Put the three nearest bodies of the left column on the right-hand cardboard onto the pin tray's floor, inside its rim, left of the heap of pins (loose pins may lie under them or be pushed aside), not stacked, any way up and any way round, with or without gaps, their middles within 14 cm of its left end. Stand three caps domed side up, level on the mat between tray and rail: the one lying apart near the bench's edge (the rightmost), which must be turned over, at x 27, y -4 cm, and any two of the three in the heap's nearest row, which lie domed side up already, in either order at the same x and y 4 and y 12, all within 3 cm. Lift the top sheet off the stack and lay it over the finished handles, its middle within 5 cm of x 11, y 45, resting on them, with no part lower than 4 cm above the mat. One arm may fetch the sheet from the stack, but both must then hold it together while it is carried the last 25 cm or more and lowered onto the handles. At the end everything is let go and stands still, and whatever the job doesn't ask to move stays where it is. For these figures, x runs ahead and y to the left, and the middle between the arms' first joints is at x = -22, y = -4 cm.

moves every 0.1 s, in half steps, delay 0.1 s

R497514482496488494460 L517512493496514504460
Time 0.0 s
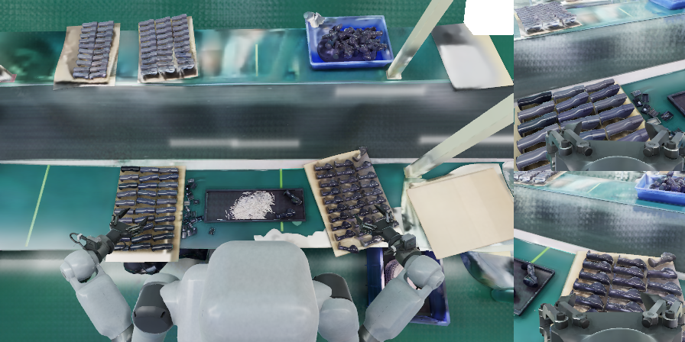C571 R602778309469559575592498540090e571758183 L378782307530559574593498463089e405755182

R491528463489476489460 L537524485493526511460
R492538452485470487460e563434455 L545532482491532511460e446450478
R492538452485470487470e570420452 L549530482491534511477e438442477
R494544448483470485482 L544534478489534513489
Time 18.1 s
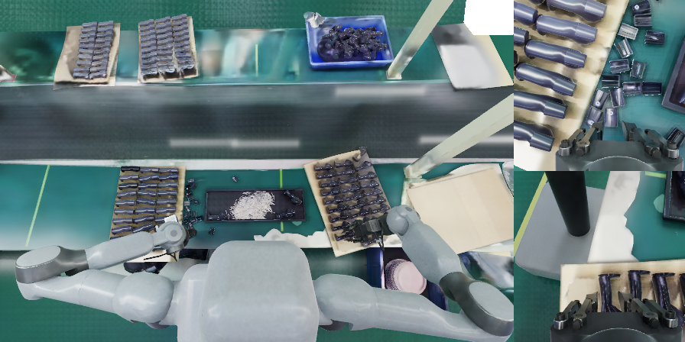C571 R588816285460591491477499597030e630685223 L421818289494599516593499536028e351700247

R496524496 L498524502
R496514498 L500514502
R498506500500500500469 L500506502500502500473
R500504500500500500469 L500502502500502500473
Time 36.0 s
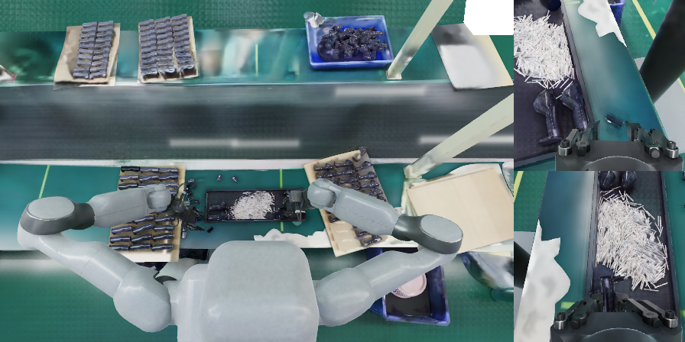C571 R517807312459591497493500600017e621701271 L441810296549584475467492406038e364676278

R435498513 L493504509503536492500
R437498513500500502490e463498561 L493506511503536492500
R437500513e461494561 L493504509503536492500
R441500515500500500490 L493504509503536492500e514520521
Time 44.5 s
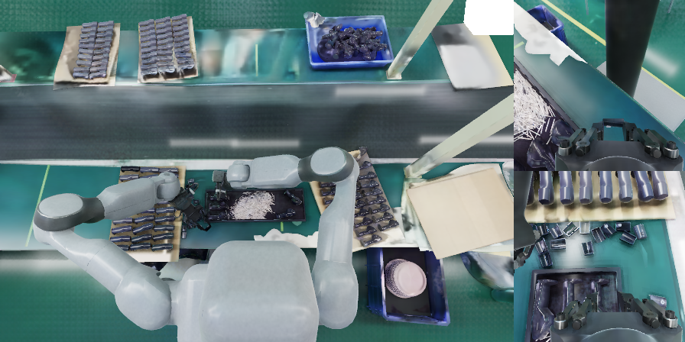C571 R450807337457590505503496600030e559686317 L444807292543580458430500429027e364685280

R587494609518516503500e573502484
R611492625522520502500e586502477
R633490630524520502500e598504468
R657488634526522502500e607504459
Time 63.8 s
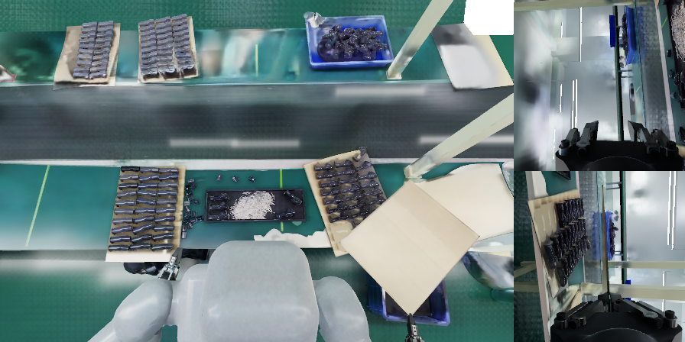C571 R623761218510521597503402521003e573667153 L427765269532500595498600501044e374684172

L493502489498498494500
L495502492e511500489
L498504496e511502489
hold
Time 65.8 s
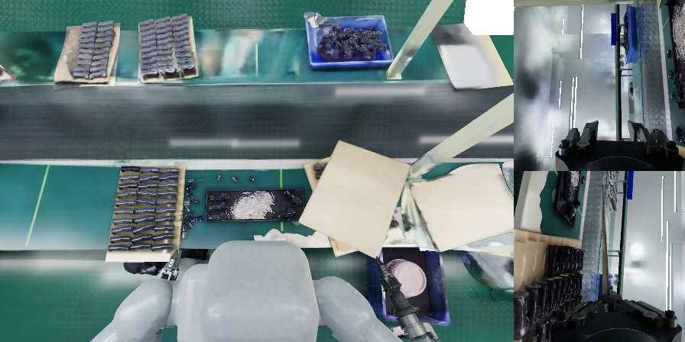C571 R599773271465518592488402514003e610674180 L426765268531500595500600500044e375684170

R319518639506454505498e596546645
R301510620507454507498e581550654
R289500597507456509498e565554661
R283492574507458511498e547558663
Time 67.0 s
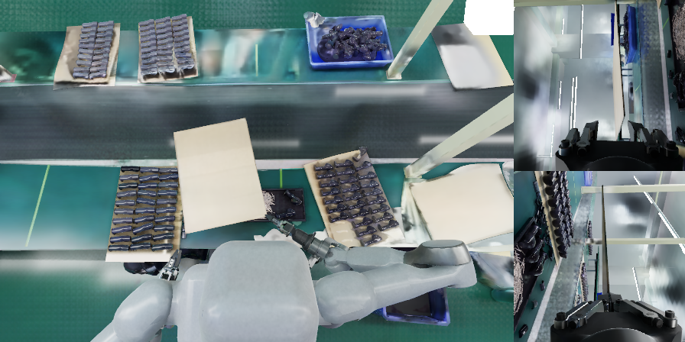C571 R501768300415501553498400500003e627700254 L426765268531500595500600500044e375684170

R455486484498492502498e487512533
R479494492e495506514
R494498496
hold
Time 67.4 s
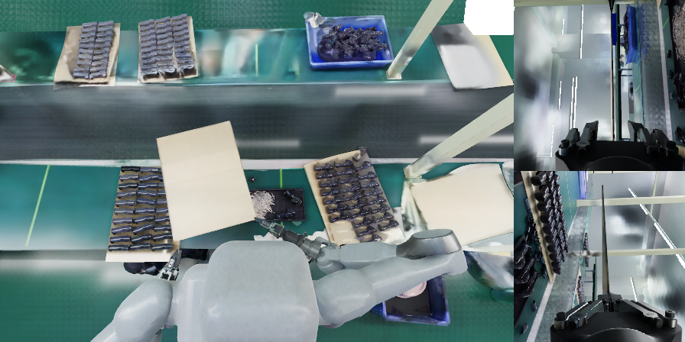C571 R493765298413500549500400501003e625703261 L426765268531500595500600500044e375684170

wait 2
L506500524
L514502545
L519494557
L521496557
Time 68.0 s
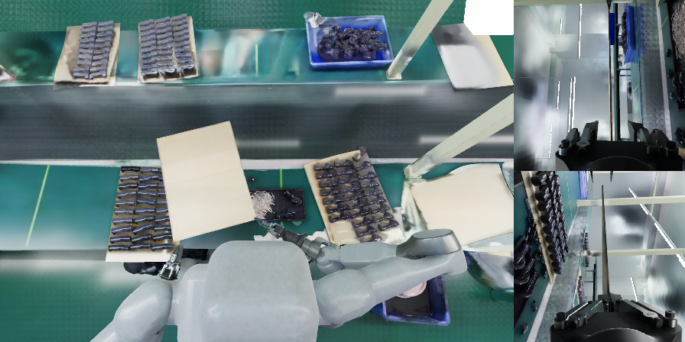C571 R493765297413500549500400501003e625703261 L428766275531501595500600499044e374688171

L521496557
L521496557
L513494533502500500460
L507494511502500500460e504510496
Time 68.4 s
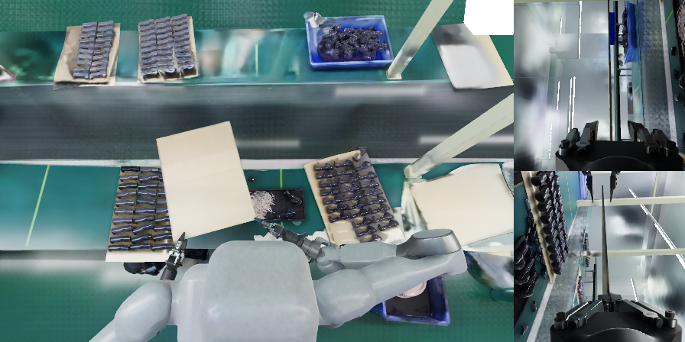C571 R493765297413500549500400501003e625703261 L431766285531500595500600500033e373694172

L502500500500500498468e505504494
L502498500500500498487
hold
hold
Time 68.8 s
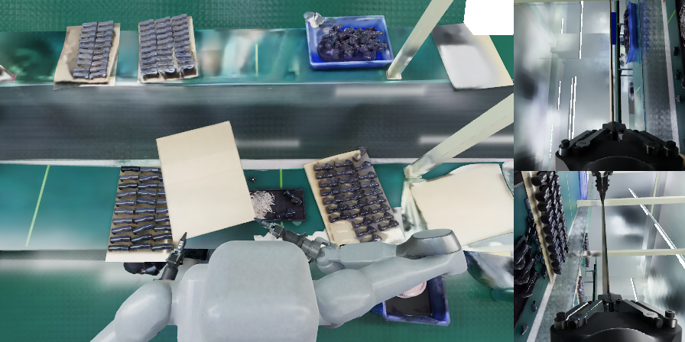C571 R493765297413500549500400501003e624704262 L431766285531500595500600500003e373695172

hold
R482510497500498500498 L483510493500498500498
R465520495 L467520487500496500498
R453528490500494500498 L456528481
R453530488500494500498 L456530479500496500498
R453530490500494500498 L456530479
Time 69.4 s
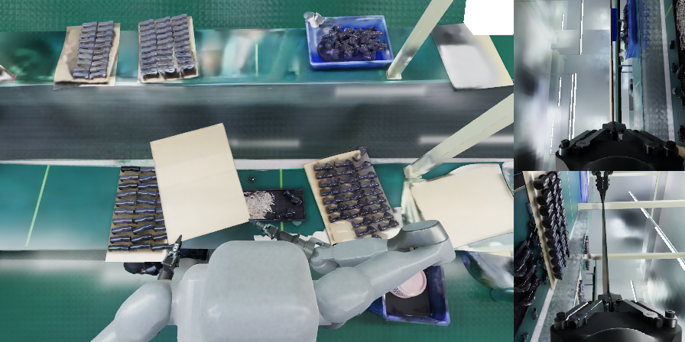C571 R486769296412500547500400500003e621708268 L425769282529500596501600500003e374695171

R453530490e472546528 L456532481500496500498
R453530490498494500498e474548520 L456532481498494500498
R453530490 L456530481
R453528490498494500498 L456530481500496500498
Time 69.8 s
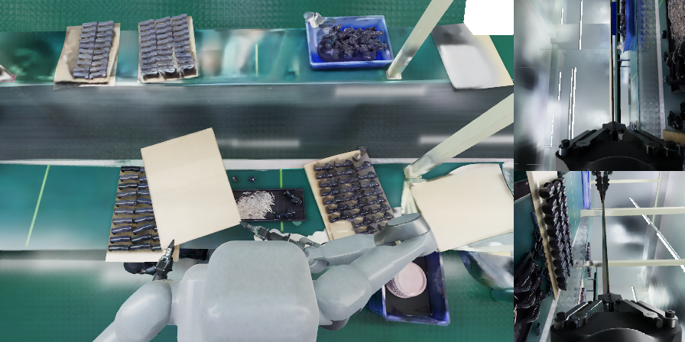C571 R476775294410500544500400500003e614718275 L416776278525500597501600500003e375696170

R451528490 L454530482500496500498e513514489
R453528490500496498498 L456530481500494500498e515514487
R453530490500494498498e472546506 L454530482
R453530490e474546500 L455530484500496500498
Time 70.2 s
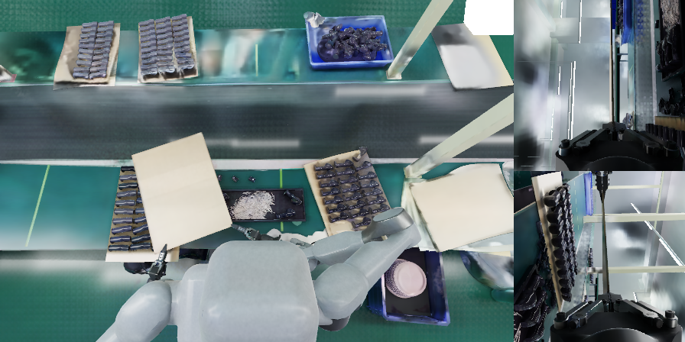C571 R467780293409501541499400500003e608726280 L407781274523500597502600500003e377698169

R453530490498496500498 L456530481498496500498
R453530490 L456530481498494500498e519516484
R451528490500496500498 L456530481e523520482
R451528490500494500498e470542498 L454528482500494500498
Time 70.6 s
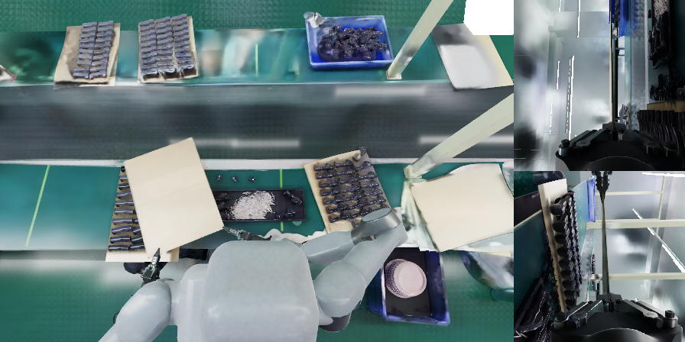C571 R458786291408501539499400500003e602734281 L399787271520500598502600499003e378701168

R451526490e473542492 L455528484
R453528490498496500498 L457528483500496500498
R453528490498496500498 L454530482500494500498e519524490
R451528490500494500498 L454530482e523526486
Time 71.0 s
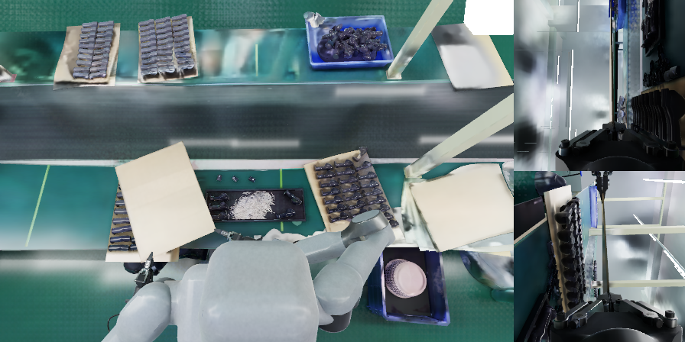C571 R449791290407501536499400501003e595741281 L390792268517500599502600500003e381706166

R451528490e465538495 L454528482500494500498
R451528492500496500498e469538488 L453526484
R451528490498496500498 L455528484500496500498
R451528490498496498498 L455530484498494500498e521530492
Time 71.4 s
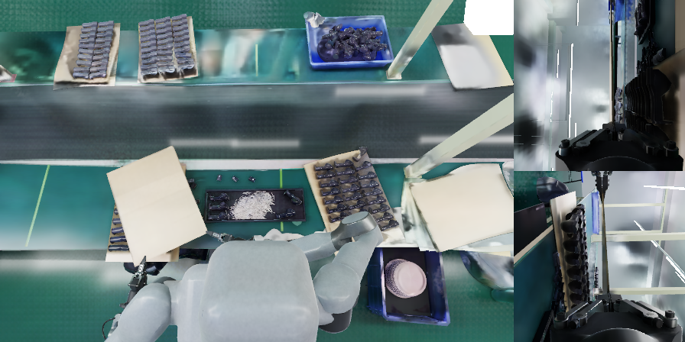C571 R440796288405501533499400500003e588748282 L382797264514500599502600500003e384711165

R451528492498496498498 L457530483e527532490
R451528490500494500498 L454528482500494500498
R453524492e465532487 L457526485
R469516494e483526483 L471518488
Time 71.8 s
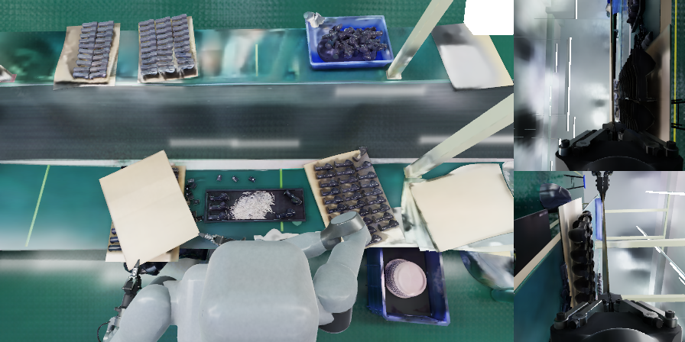C571 R431801287405502530498400500003e581753282 L373803261511500599503600500003e387716165

R477516494498498500498 L477516490498496500498e520522494
R478518496 L479516492e525524492
R476516496 L477516492
R480512496500498500498 L480512496
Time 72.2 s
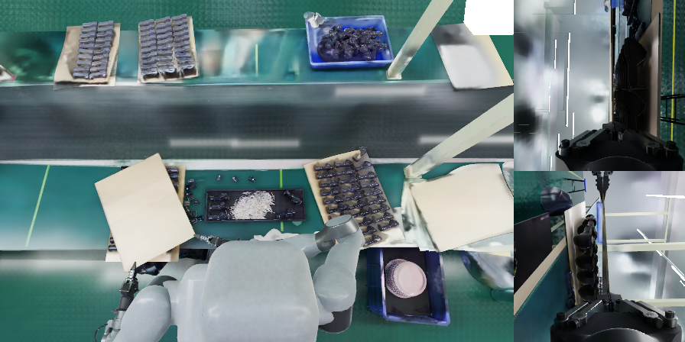C571 R427804286404502529498400501003e577756280 L370805259510501600503600499003e389719164

R488512497 L488512497
R494512498e499510486 L494514498e520522496
R498512498e503512482 L498514498e524524494
R500512498 L498512498
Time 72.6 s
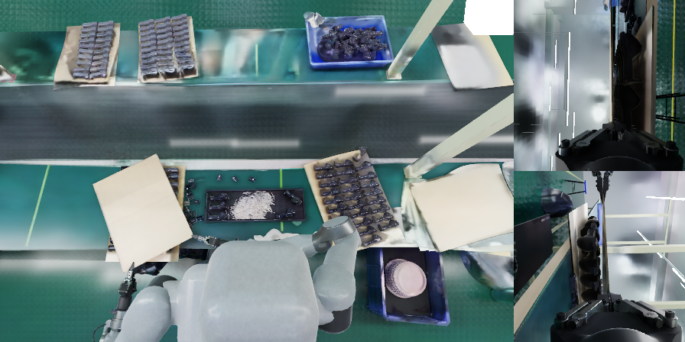C571 R425806285404502528498400500003e575758279 L368808259509500600503600499003e391723165

R498512500 L498512500
R498512500 L498512500
R498510498 L498510498e518516497
R500506498 L498508496e518512495
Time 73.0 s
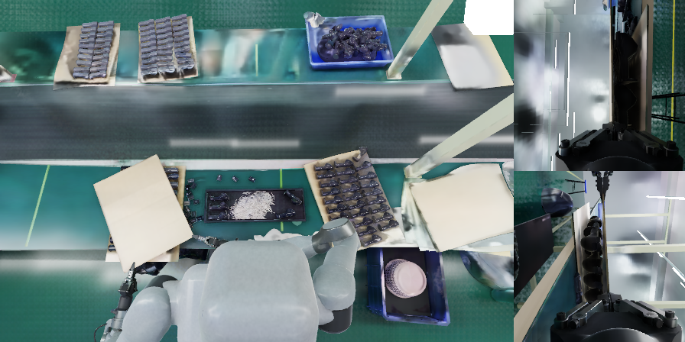C571 R425808285404502528498400500003e575759278 L368809259510500600502600500003e393725165

R500504498 L498506498
R500504498 L500504498
R500504498 L500504498
L500504498
L500504498
L500504498
L500504498
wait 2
R500500500500500500530 L500502498500498500530
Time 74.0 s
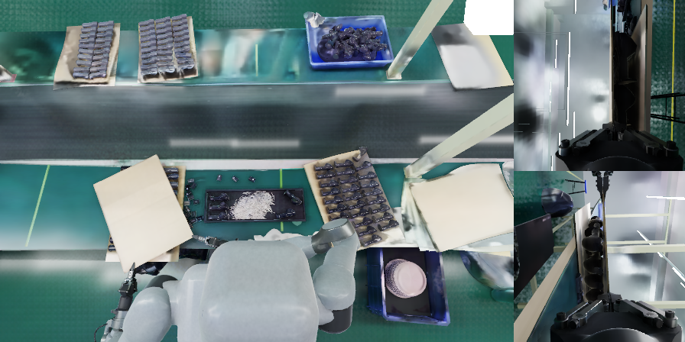C571 R425808285404502528498400500003e575759277 L368809259509500600502600500003e394726164

R500500500500500500530 L500502498500498500530
R500500500500500500524 L500496500502500500523
R500500500500500500507 L498494504502500500507
L500494504
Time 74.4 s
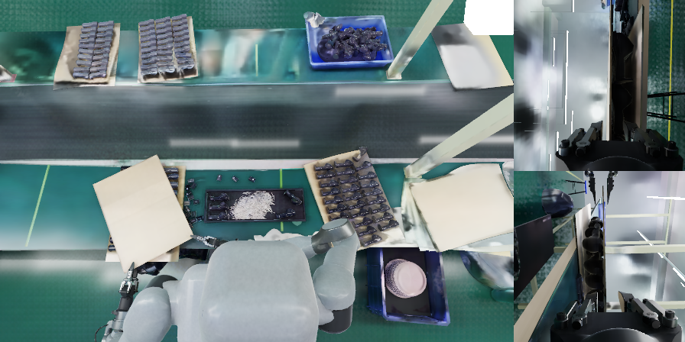C571 R425808285404502528498400501031e575759277 L367810258509501600503600499031e395727164

L500496504
hold
hold
R522498494 L498498476
R543498488 L496498454
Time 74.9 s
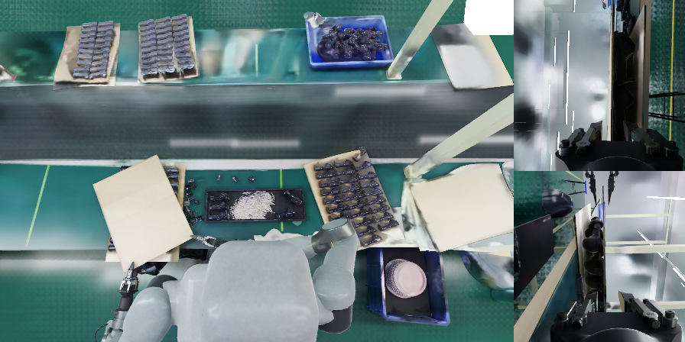C571 R425808285404502528498400501031e576759277 L367809258509500600503600500032e395726164

R559502487 L495504438
R561502487 L495506438e519504490
R538502493 L497506462e521508492
R536460493 L493462466
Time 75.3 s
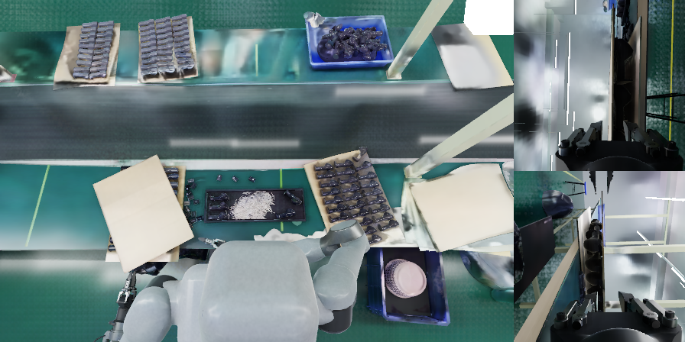C571 R435808282404502528498400501031e584755276 L367810247508501600503600499032e397723161

R541416491 L495418462
R532436493 L497440468
R514478495e523488492 L501480492e511488489
R504500496e507500491 L502496504e510508497
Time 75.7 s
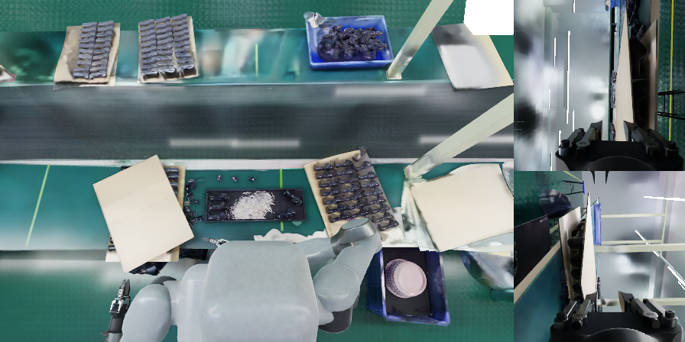C571 R440798281404502528498400501031e590750276 L366800242508501600503600498032e398716158

hold
hold
hold
hold
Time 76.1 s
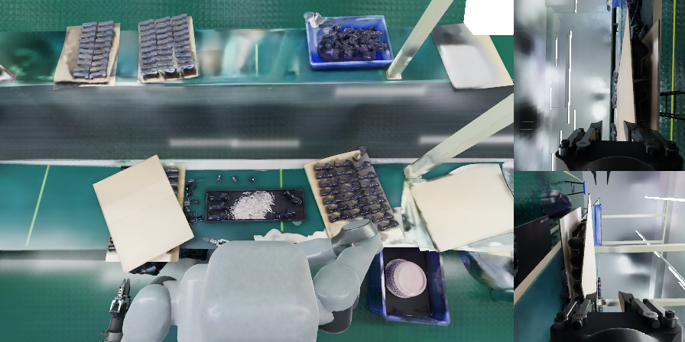C571 R440798281404502528498400501031e591750276 L366800242508501600503600499032e399717157

hold
hold
hold
hold
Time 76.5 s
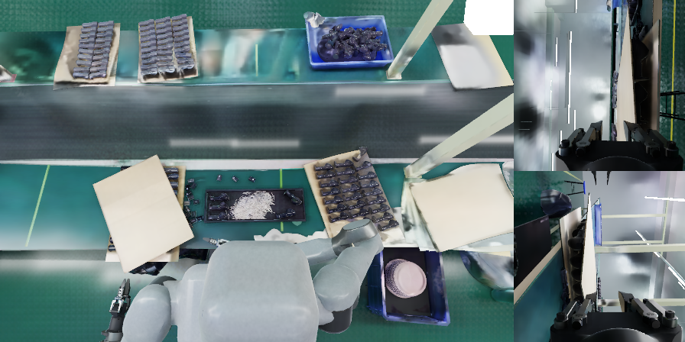C571 R441798281404502528498400500031e591750275 L366800242508501600503600499032e399717157

hold
hold
hold
hold
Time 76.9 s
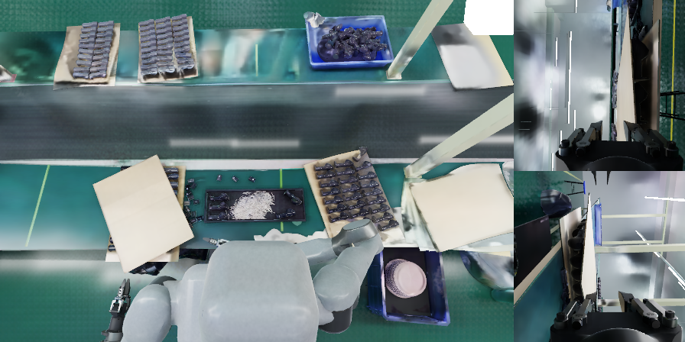C571 R441798281404502528498400500031e591750275 L366800242508501600503600499032e399717157

hold
hold
hold
hold
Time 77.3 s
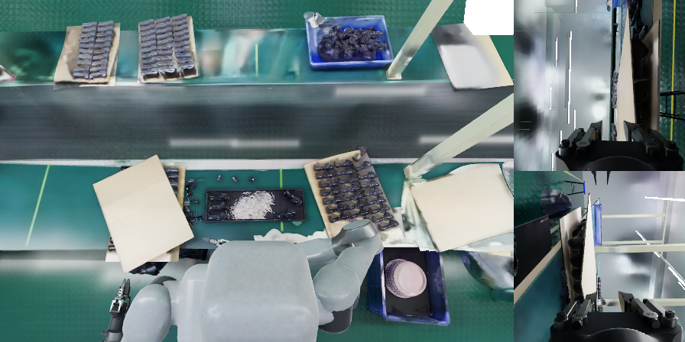C571 R441798281404502528498400500031e591750275 L366800242508501600503600499032e399717157

done
